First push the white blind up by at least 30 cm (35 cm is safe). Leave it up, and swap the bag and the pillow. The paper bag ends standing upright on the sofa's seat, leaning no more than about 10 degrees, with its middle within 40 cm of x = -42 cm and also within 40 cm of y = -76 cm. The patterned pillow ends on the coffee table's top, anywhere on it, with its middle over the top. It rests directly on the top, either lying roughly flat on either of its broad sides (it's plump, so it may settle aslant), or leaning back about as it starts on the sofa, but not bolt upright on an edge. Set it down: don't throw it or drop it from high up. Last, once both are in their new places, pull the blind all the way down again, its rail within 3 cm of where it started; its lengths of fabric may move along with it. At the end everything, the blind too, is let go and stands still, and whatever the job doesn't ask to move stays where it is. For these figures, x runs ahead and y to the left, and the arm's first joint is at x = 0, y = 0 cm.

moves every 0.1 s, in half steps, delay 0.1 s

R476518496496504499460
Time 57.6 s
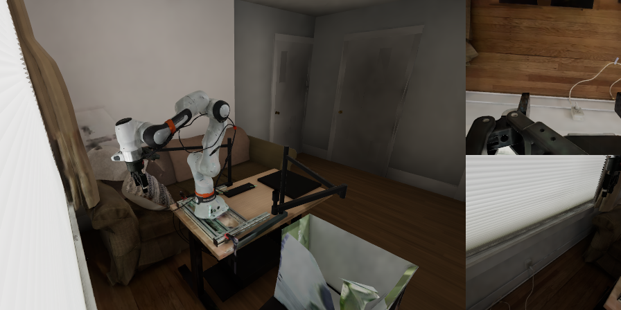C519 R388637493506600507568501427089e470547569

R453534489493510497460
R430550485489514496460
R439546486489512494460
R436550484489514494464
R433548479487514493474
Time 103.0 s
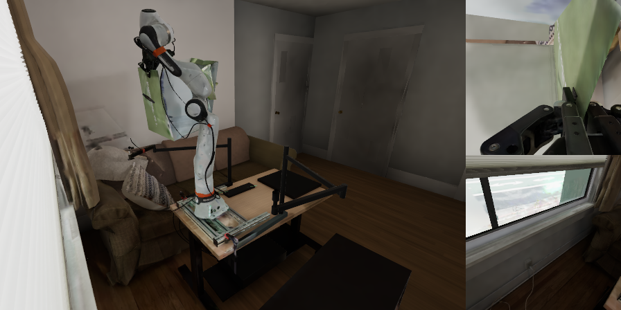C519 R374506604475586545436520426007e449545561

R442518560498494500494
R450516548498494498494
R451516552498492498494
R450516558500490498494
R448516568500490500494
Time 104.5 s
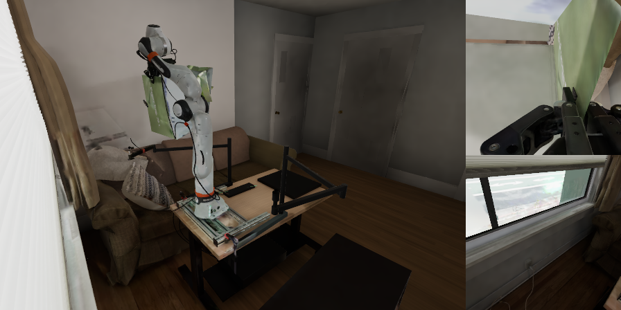C519 R365517646475588541441520422007e440547571

R475514558502484500494
R477518569502482500494
R477514555502484500494
R483518556502484500494
R488522555500484502494
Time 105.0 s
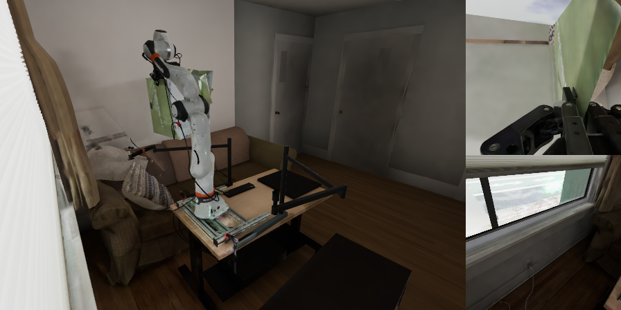C519 R368522661473588538446519418007e438549575

R492528562498482502494
R489524547498484502494
R495528548496484501494
R497532546494482501494
R507538550491480502494
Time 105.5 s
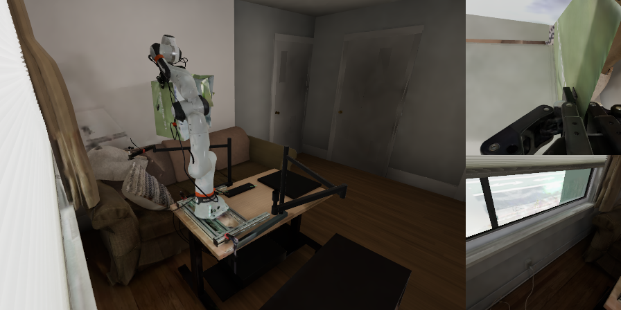C519 R373527671470590533451515414007e437550579

R503530537494484499494e484514532
R510534530494484499494
R512536525492482499494
R518542526490480500494
R509536518492482500494
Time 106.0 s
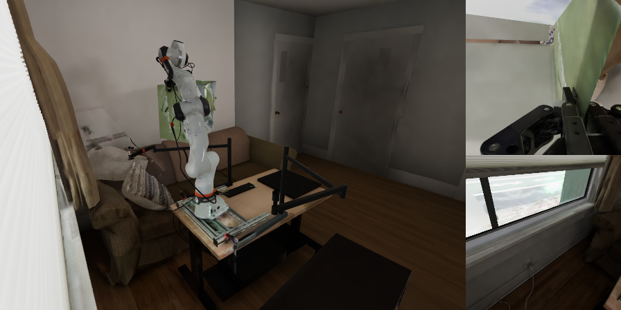C519 R382535683467591525457510410007e438551584

R513540519492482500494
R515542515491480502494
R523546517489478502494
R514538511491480502494e496508520
R520540512491480502494
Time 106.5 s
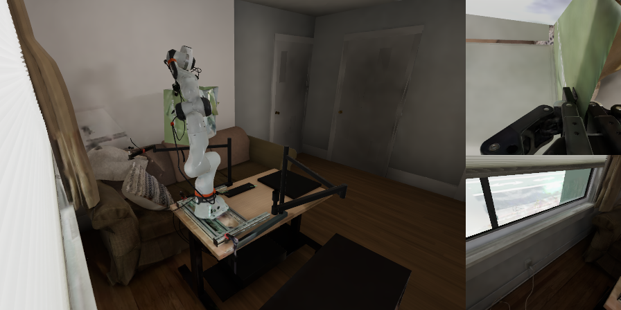C519 R392542689466592519462506408007e440552587

R522542512492480500494
R528548515492478500494
R516538511494482501494
R518540512494482501494
R522544512493480503494
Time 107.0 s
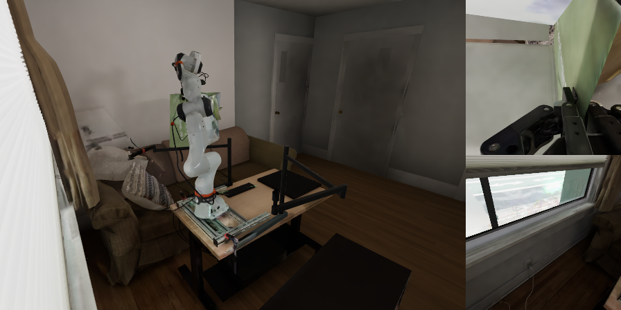C519 R403550694465593513469501405007e442552589

R528548513493480503494
R519540510495482503494
R519542510495482503494
R519544510497480504494
R526550513497478504494
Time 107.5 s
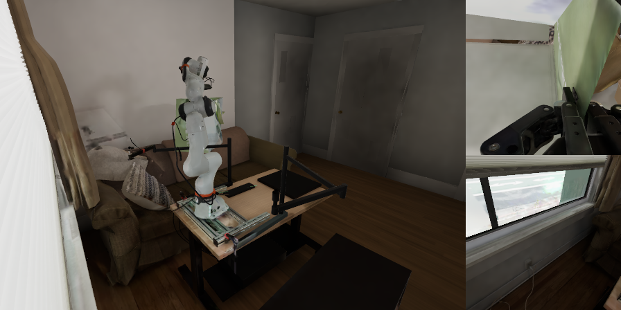C519 R415560698465593507477498403007e444553591

R514540511497482504494
R517542516499482506494
R517544516499480506494
R525552519499480506494
R513542517499482504494
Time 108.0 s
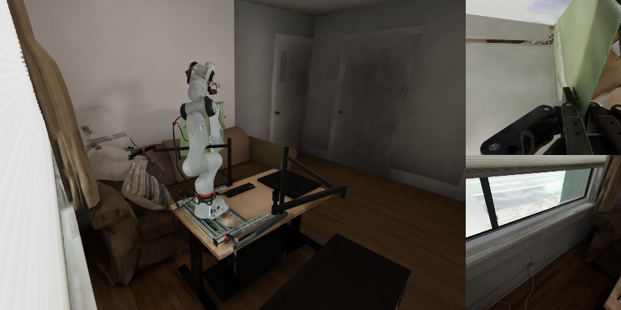C519 R426569700464593502484496401007e446553592

R515544517501482504494
R515548519501480504494
R520554522501480506494
R510542520503484507494
R514546523503484507494
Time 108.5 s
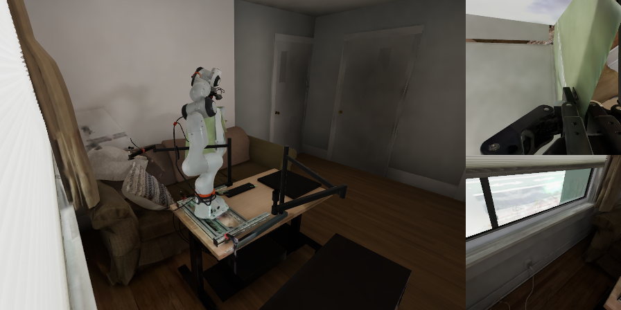C519 R436579703463593498492495400007e447554595

R516550523505482505494
R521556526505480505494
R510546524505484505494
R512548525505484505494
R513552527505484507494
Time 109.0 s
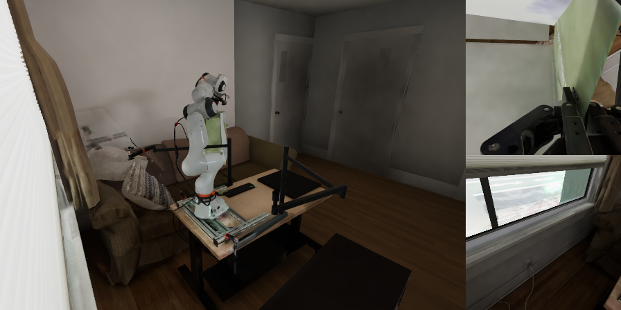C519 R446590705463593495500494400007e448556597

R521558528505482507494
R511548527505484507494
R511552527505484505494
R511554527507482505494
R517562528507482505494
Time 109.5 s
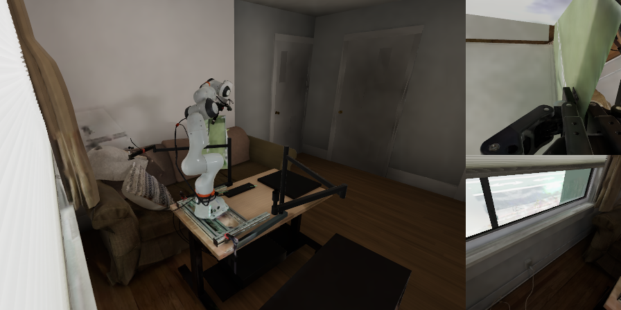C519 R457601707463592491508494401007e449558602

R507548526505484505494
R509552526505486507494
R509556526505484507494
R515564527507482507494
R505552525507484507494
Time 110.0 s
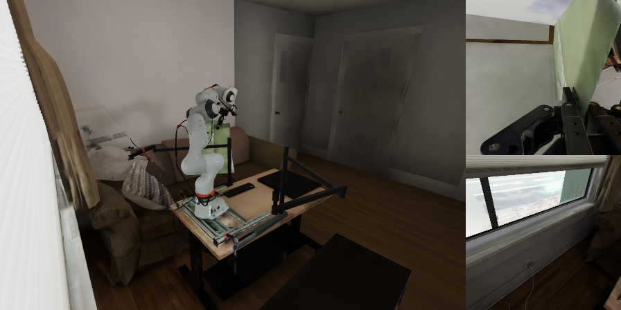C519 R466612708463592489515495401007e450560605

R505556525507484507494
R507558526507484505494
R513564527507482505494
R503552525505486507494
R505556525505486507494
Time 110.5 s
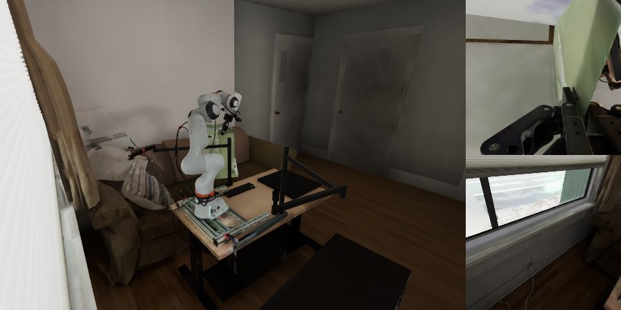C519 R475624708463592487523495403007e452564610

R509560526507484507494
R516568525507482505494
R505554525507486507494
R506558523505486507494
R508562524507486507494
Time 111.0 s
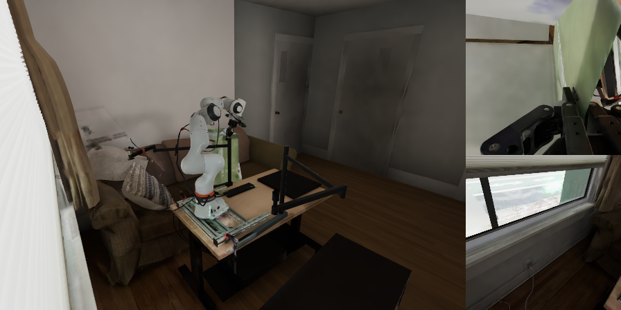C519 R484635708464592484530495405007e454568615

R514570525507484505494
R505556525507486505494
R503560525507486507494
R503564525507486507494
R510574524507486507494
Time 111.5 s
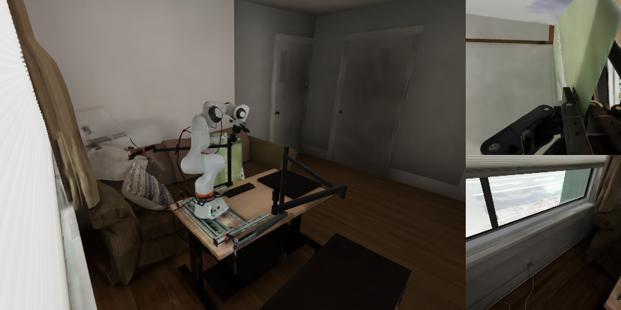C519 R492647708465592482536496407007e456572619

R499556524507488507494
R487564524507490507494
R475572526507492505494
R467562526507494505494
R463570525505496505494e502514511
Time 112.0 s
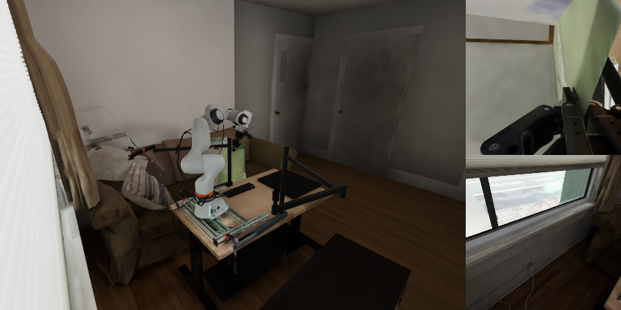C519 R498660708465592481540497409007e458577623

R463572524505496507494e504512509
R465560522505496507494
R470554517503496505494
R473546515504496503494
R470540517504496503494
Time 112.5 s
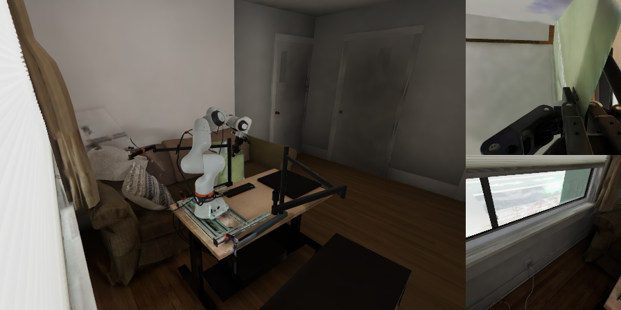C519 R497672709464592482540498409007e459579624

R468532518503496505494
R468528518505496505494e510500500
R468524518505496505494e513498498
R470520517505498505494
R469514514503498505494
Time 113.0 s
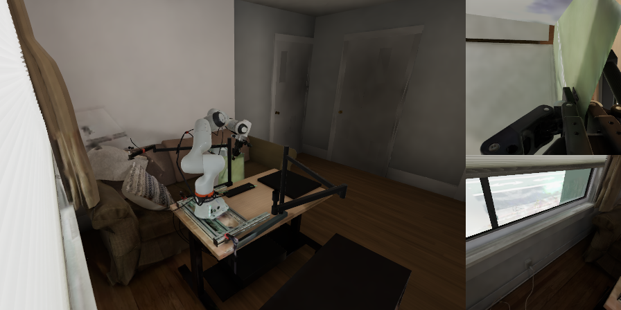C519 R497679709465592482541498409007e460581626

R467510514503498505494
R466514516
R466516516
R466514516e507494495
R466514518e507494495
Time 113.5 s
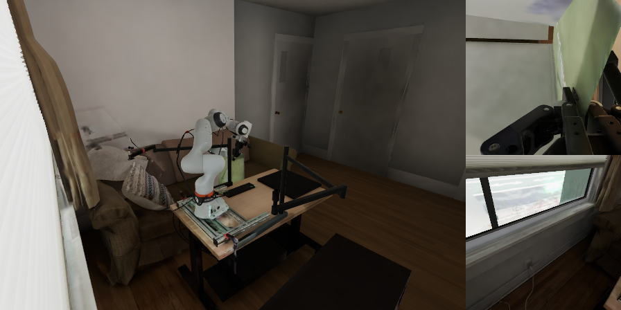C519 R498680709464591481541498409007e461581626

R466512520
R465510522
R463508522
R465510522
R466510520
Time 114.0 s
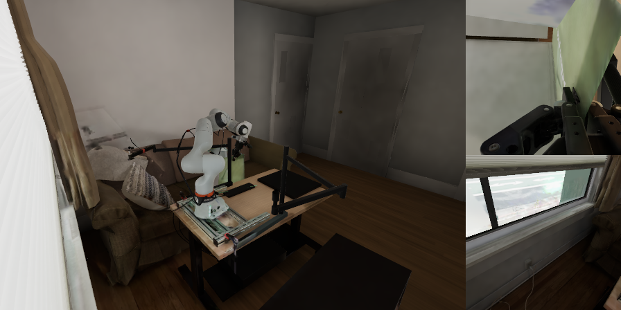C519 R498681709464591481543498410007e463581625

R466510518
R466510518
R466510518
R466510518
R466510516
R466510516
R466510516
R466510516
R466510516
R466510516504502503540
R464510516504502503540
R464508516502502502540
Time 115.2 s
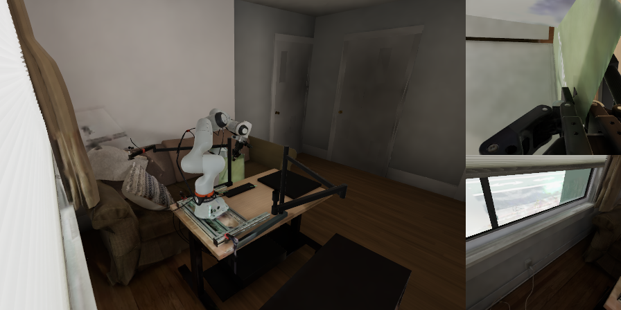C519 R497681710464592482543499410014e462581625

R474500507499502504540
R487494504500502502540
R500492500500502502540
R502492498500502500540
R504492499500502500535
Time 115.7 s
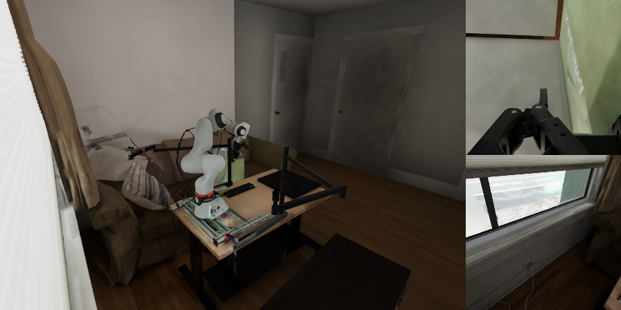C519 R493683711463591483542500409059e462581625

R505494497500500500526
R503496496500500500516
R503498494500500500507
R501500496
R499502496
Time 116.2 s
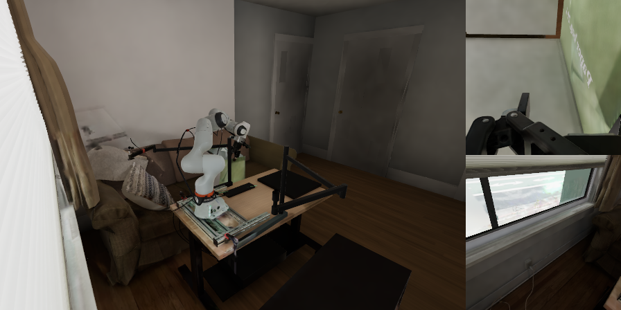C519 R494682712463591483541500409089e462580625

R499502496
hold
hold
hold
hold
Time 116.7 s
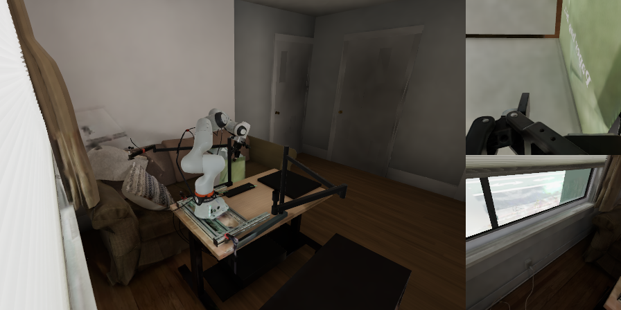C519 R494682711463591483541500409089e462580625

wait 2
R500470500
R500440500
R498412500
R498396500
R483412515497506485500
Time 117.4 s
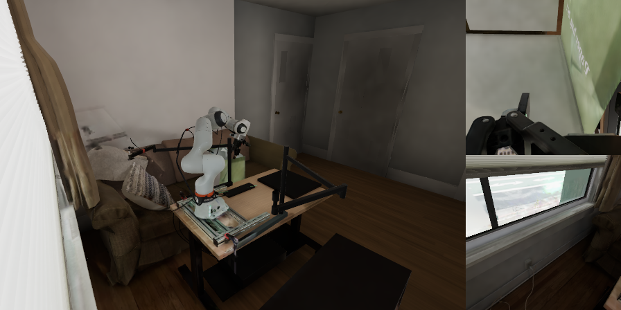C519 R493675711462591485542502409089e461577623

R468436531496512469500
R445466541494518454500
R433486550496520446500
R428496545501522443500
R432498536503524442500
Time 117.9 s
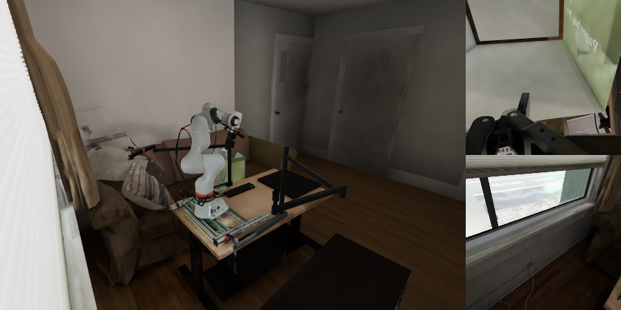C519 R484664717478597487535495406089e452572619

R434488524507526444500
R434478514508528445500
R432468503512526447500
R429460497514526450500
R448466496511520461500
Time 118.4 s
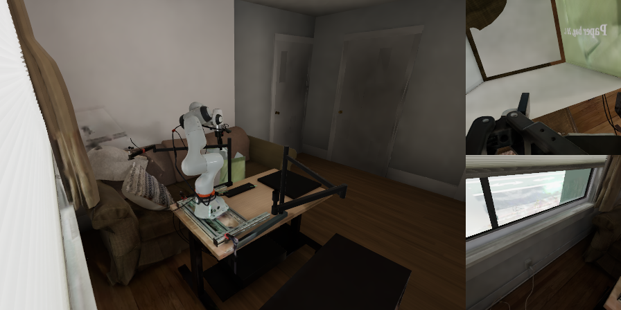C519 R468661721510599490518489402089e437569613

R449462488513518466500
R452458485515518466500
R450454482515518464500
R426438470518520461500
R408424458520520459500
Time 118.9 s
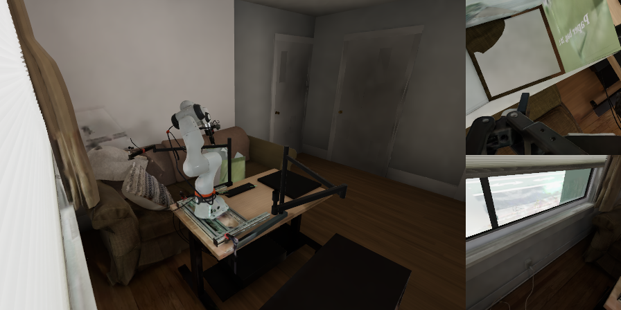C519 R456654717530595493506491401089e427566604

R399412442522520459500
R398406428522520461500
R404402417520520467500
R412402414522518472500
R418400409521516475500
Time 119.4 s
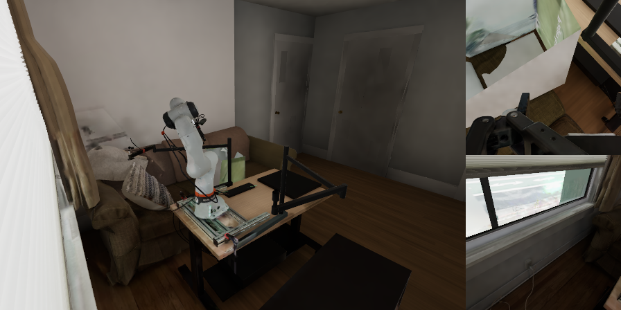C519 R437641705551586498495501400089e420560590

R420400405523514478500
R431412414521512484500
R441422424521510488500
R452430432520508492500
R468444453517506495500
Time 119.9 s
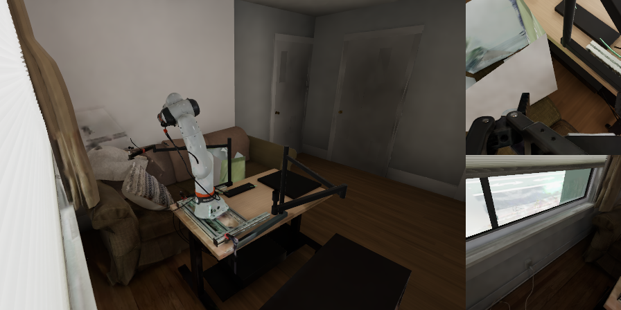C519 R422627687561579502489510401089e425553577

R469448451517506497500
R468448445516506499500
R461446436519506497500
R465450451518504499500
R465458447520502504500
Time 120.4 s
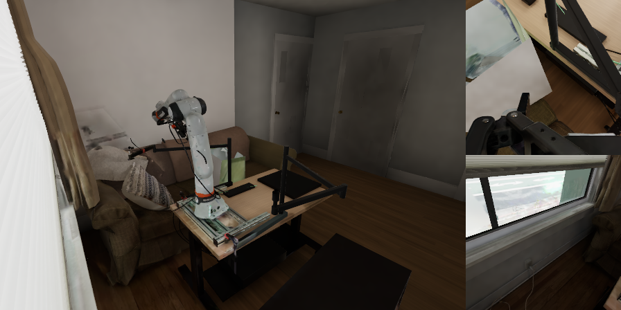C519 R415622674564577504488515402089e437549574

R466464441519502506500
R465468428521502506500
R472468446521502508500
R474474444520502510500e611504529
R479480439522502512500
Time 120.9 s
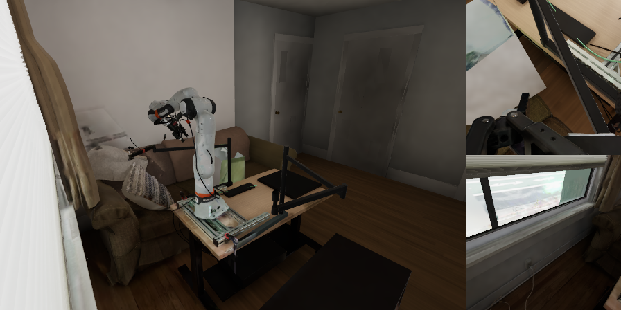C519 R410621661563577507489518402089e452547576

R477486428522500514500
R482484446520500512500
R486488444520500514500
R488492443521500516500
R488496435521500518500
